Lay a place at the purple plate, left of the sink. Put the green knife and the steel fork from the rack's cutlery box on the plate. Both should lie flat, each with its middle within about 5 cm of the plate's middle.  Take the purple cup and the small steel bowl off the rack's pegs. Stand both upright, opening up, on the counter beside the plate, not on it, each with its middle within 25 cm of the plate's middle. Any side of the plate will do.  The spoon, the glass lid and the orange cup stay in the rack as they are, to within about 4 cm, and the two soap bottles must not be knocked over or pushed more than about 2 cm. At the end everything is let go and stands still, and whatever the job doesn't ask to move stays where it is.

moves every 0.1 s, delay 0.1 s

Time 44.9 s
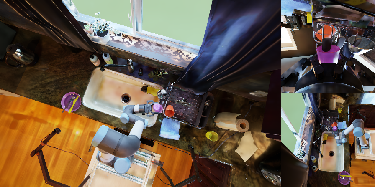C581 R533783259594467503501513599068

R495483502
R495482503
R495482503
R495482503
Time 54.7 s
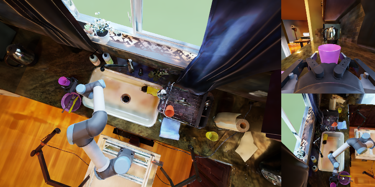C581 R321807320410507543543501590085

R511493498
R508494499
R508490499
R509486498
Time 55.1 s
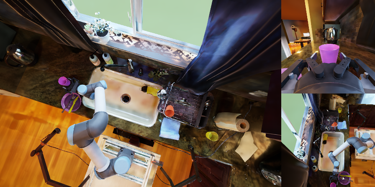C581 R323806319410507543543501590085

R511482497
R511483497
R511483498
R509485498
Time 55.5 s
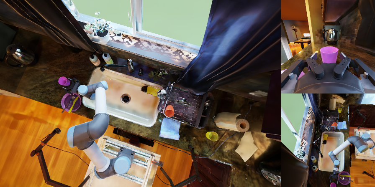C581 R326802318410507543543501590085

R506490500
R503494501
R502496502
R502497501
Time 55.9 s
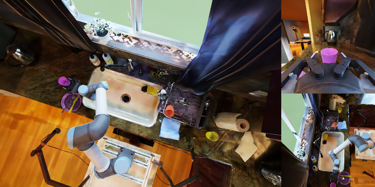C581 R328799317410507543543501590085

R502496502
R502496502
R501497502
R501498500
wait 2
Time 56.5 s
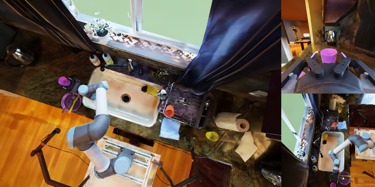C581 R328798317410507543543501590085

hold
hold
R502500502500501501500
R509500505498504502500
R520499510494509504500
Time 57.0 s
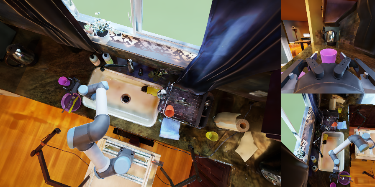C581 R329798318410506544544501590085

R532498514490514506500
R543497517488518509500
R553496518487522512500
R563495517486525515500
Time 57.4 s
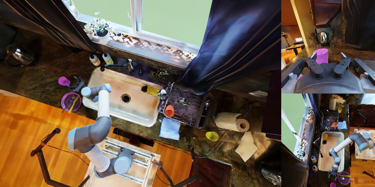C581 R341797323419505559559515580085

R572494514485527518500
R580493509485529521500
R586492502487530524500
R591491495489530527500
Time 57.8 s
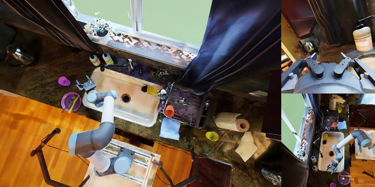C581 R367795327443502582575543551085

R594491487492530529500
R593491480495529530500
R590492472497528529500
R585492467500526529500
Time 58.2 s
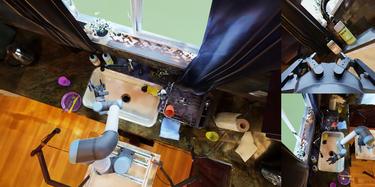C581 R397792324474497596568570521085

R579493463502524527500
R571495461504522525500
R560496462504518521500
R548497467504515518500
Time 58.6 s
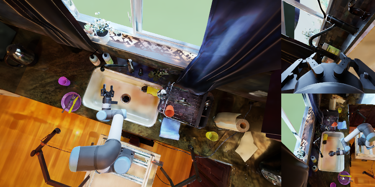C581 R429789309510491599541591504085

R535498474504511513500
R521499483503507508500
R509500492501503504500
R502501498
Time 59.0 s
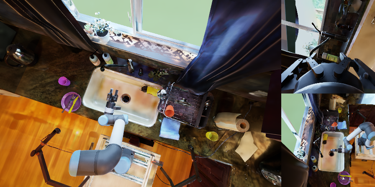C581 R441788301524489596528596504085

hold
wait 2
R505499502501501501500
R521495507505506506500
R544489514510513512500
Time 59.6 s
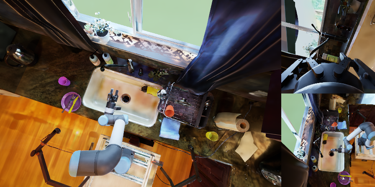C581 R443788301526489596526597504085

R567485519516519519500
R585482519522523523500
R599482514529526526500
R607484505535528528500
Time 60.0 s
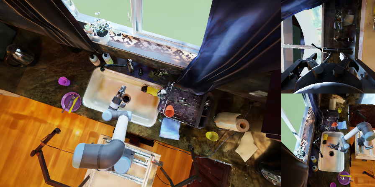C581 R467782307551478583505597522085

R610488495540528528500
R606494485543527526500
R600501477544526523500
R588508473543523519500
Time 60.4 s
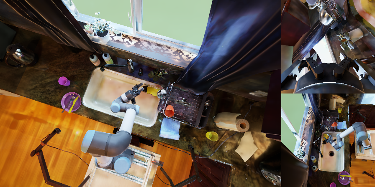C581 R506777305584469545491573568085

R575513472540520515500
R560515474535517510500
R544513479527513507500
R527510487517508504500
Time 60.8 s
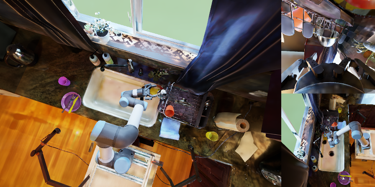C581 R530781296595472510500535594085

R512505495508504502500
R503503499
hold
hold
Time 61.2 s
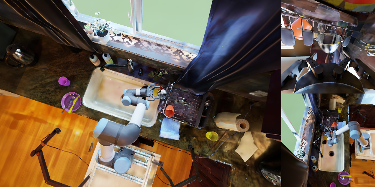C581 R537783292597475499507520598085

hold
hold
hold
hold
hold
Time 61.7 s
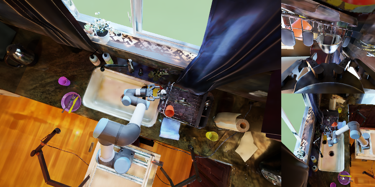C581 R537783292597475499507520598085

hold
R505501500
R510503500
R513504499
R512504499499500499500
R511503499
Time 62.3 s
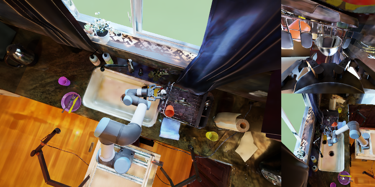C581 R540784292597475499506520598085

R510503500
R510503499
R509503499
R508502499
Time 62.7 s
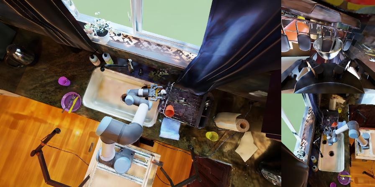C581 R543785292597474499507521598085

R506501499
R504503499
R503504499
R502505498
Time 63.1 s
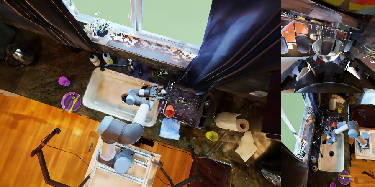C581 R545786292597474499507521598085

R502504498
R502504498
R502504499
R501504498
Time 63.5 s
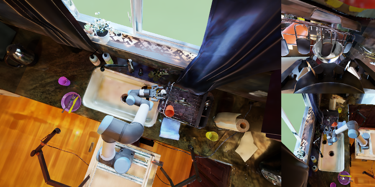C581 R545787292597474499507521598085

R501504498
R501503498
R502503499
R501503498
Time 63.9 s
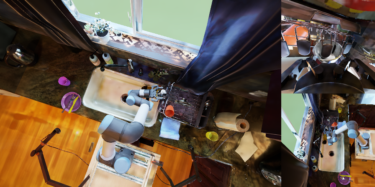C581 R545788291597474499507521598085

R501503498
R501503498
R502504499
R502504498
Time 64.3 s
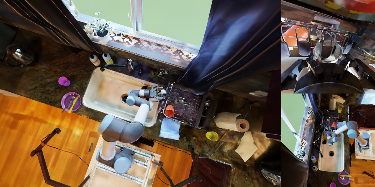C581 R545789291597474499507521598085

R501503498
R501502498
R501502499
R501502499
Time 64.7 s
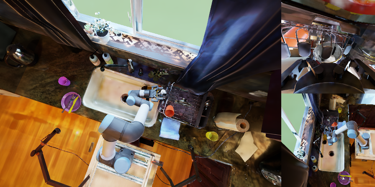C581 R545790291597474499507521598085

hold
hold
hold
R501500499500500500460
R500500499500500500460
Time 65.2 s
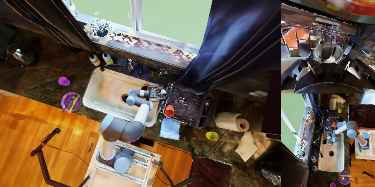C581 R545791291597474499507521598084

R500500500500500500460
R500499500500500500460
R496495498500500500460
R492491496500500500460
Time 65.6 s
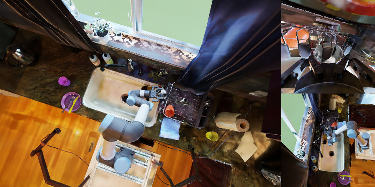C581 R545790291597474499507521598076

R492491496
R495488498
R498485500
R498481501
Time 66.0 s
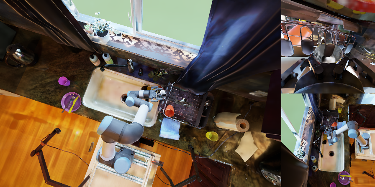C581 R544788289597474499507521597076

R498481501
R498481501
R498481502
R498481502
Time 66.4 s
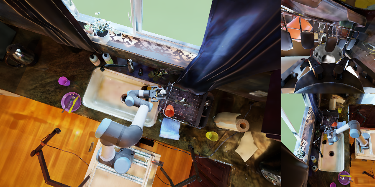C581 R544782289597474499507522597076

R498480502
R498480502
R498480502
R498480502
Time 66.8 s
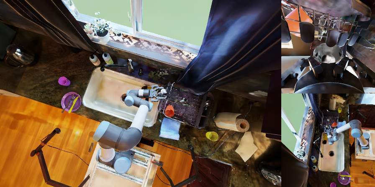C581 R543776289597474499507522597076

R498480502
R498486502
R498492502
R498497501
